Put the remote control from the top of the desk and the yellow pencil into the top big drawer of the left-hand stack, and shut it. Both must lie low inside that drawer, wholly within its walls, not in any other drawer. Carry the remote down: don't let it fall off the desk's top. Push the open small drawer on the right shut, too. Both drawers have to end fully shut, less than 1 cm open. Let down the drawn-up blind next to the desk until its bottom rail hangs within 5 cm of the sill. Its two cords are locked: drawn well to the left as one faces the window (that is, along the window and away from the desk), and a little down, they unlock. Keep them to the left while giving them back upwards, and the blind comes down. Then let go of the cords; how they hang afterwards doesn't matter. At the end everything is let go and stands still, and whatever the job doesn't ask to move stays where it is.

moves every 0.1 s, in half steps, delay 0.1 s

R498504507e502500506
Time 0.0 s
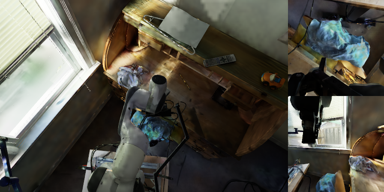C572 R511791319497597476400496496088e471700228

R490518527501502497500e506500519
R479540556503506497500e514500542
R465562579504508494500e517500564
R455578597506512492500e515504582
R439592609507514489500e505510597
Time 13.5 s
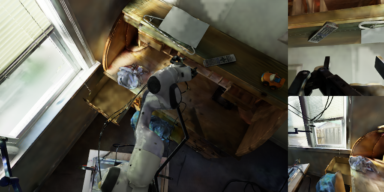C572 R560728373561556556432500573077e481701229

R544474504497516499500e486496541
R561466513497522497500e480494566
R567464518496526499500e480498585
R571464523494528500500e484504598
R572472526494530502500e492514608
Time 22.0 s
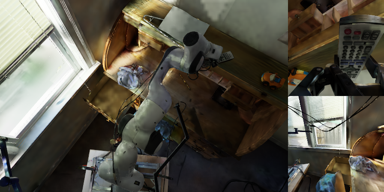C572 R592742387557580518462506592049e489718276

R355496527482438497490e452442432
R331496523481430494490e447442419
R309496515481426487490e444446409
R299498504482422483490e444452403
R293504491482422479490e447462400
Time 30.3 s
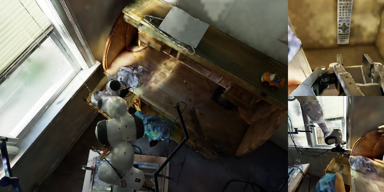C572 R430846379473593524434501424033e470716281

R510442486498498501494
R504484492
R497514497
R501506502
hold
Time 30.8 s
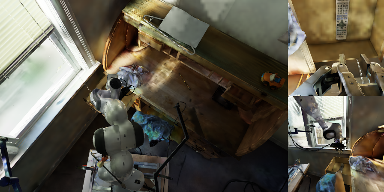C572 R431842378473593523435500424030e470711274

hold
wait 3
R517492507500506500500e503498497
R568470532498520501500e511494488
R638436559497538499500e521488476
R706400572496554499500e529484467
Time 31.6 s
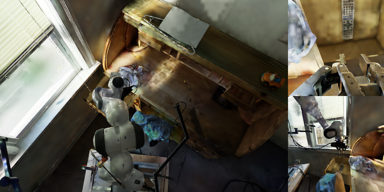C572 R452832386479594528420500440030e473709269

R756372558496568499500e530482456
R790348527496576499500e527480449
R810330487495582497500e524480446
R677400481496548499500e513490470
R670398454497548499500e509492470
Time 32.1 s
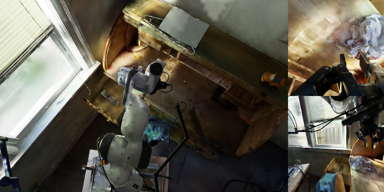C572 R518797387499595532400499498030e478705258

R709372424502572499500e508490460
R691384421499548496500e506490462
R635398411498540501500e500492468
R618410423504554501500e500494475
R664384373501554497500e501492464
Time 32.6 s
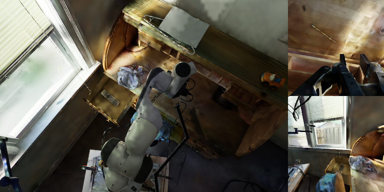C572 R561770367517594531411501546030e479703250

R581424414499528503500e499496477
R506486494500508500500e501500497
R499510511
R505504503
hold
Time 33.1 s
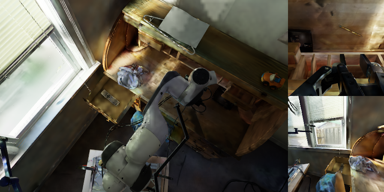C572 R571760355520594528418501557030e479702247

R499500504
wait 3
R506508506e506502504
R527524516504498499500e516506516
R558548527507498496500e532512527
R587572532511498494500e551520538
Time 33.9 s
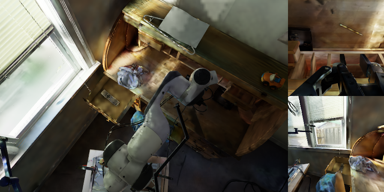C572 R579767359521593531417500556030e486705251

R606590532515498493500e566528541
R621602527516498492500e578538539
R630612516518502490500e587546534
R632618502519504487500e591554526
R631618481519506487500e591558514
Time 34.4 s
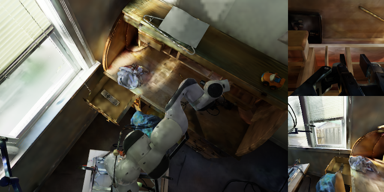C572 R612797362530585544418499558030e505716258

R625614462517510488500e588562504
R613604454517512488500e583562495
R595590449515512487500e570558489
R576574449511512490500e556550485
R554552459508510493500e542538486
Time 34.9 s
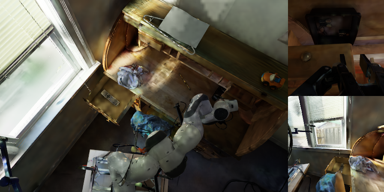C572 R636821349543576549425500566030e522728258

R528528478505504496500e522522490
R509508495e508508497
R501496504
R499496503
hold
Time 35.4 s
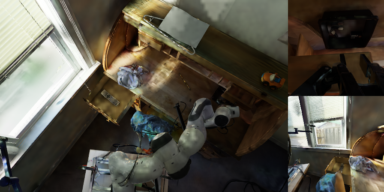C572 R640824346545574550426500567030e527733258

hold
R510500516
R521502531
R529502543
R530504540
R528502533
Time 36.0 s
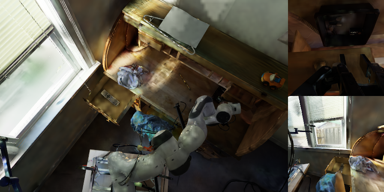C572 R645825353545574550426499567030e528737261

R524502528
R521502525
R511500515
R510500511
R510500511
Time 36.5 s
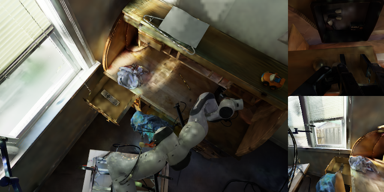C572 R648825358544575550426499567030e530743266

R511500515
R511500515
R511500513
R511500513
R507500508
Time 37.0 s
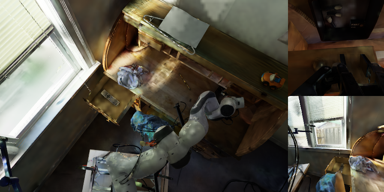C572 R651825362544574550426499567030e530746267

R503500503
hold
hold
hold
R504500505
R507500508
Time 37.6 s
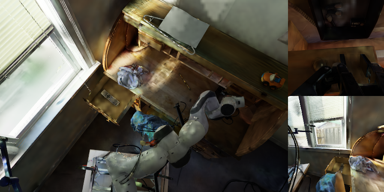C572 R651825362545575549426500567030e531748268

R508500510
R506500506
R504500505
R504500505
R504500507
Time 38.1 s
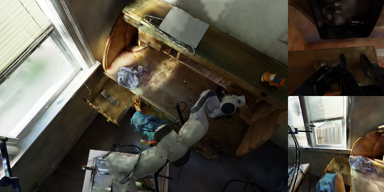C572 R652825364545575549426500567030e531750269

R506500504
R506500504
R506500504
R504500507
R504500505
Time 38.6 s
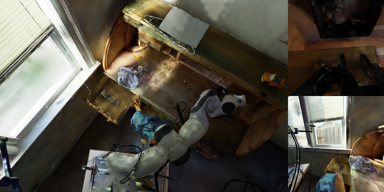C572 R653825364545575549426500567030e531751270

R504500505
R504500507
R507500508
R500500500500500500500
R500500500
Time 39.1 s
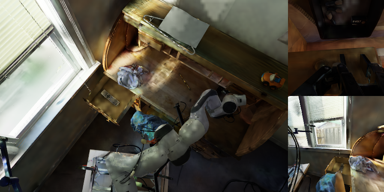C572 R653826364544575549426500567030e531750269

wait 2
R487500485
R477500474
R473500469
R478498478
R482500485
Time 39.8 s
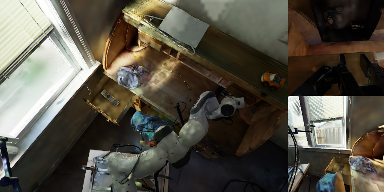C572 R649826359544575549426500567030e530745267

R485500486
R487498487
R489500487
R488500489
R487500487
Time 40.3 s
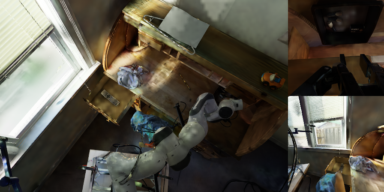C572 R647826356544575549426500567030e529742265

R491498492
R497500497
hold
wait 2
R495504504498496501500e500500500
R482516515496490501500e500504506
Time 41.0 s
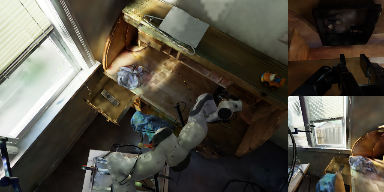C572 R645826356544575549425500567030e528741264

R464532531492480503500e500508513
R446546546489470504500e498514520
R432554555487464504500e498518524
R422558558487458504500e498520526
R412562563489452504500e497522528
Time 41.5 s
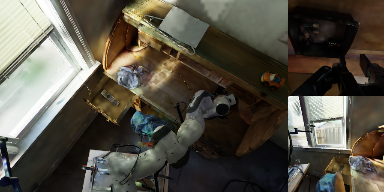C572 R630838367527582551409504542030e528743269

R403564564491450505500e495524529
R398558562493448504500e495522529
R397552558496450506500e494522527
R401544552499452504500e494520525
R412540544501456504500e493518523
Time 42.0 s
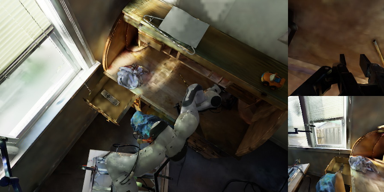C572 R600855384497585552400501491030e526749276

R425532534501466504500e494516519
R445520525501474504500e494512515
R468510513501484502500e496506508
R491502505e499502503
hold
